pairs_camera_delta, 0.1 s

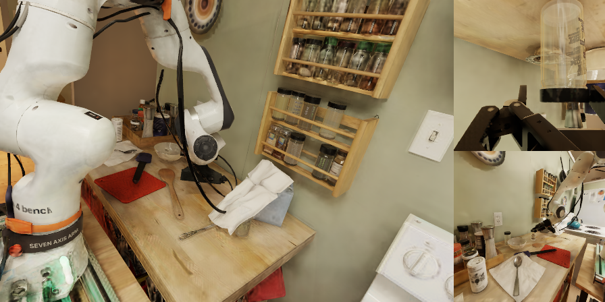R -119 23 1015, -18 11 98, -98 -13 -16, 69. Camera 522, 19 -91 -37

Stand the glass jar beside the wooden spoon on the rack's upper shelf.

position x=-5 y=-2 z=+2 rotation rx=-0.4 ry=-0.3 rz=+0.5 grip=-41
